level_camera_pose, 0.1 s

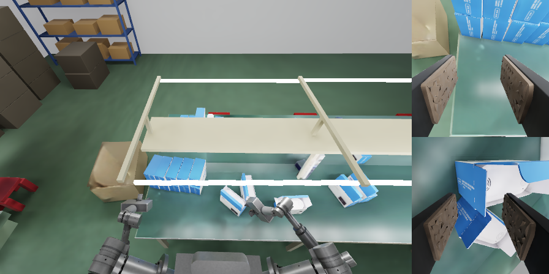R 267 1178 421, -29 87 40, -63 -48 60, 42. L -402 1109 448, 1 80 59, 100 0 -2, 40. Camera 1364, -1 75 66, 100 1 0
R567795355471587540437452560042 L400777362501580559600500498040

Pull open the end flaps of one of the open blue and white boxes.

R566797356475588541436453561040 L399777362501580559600500498040
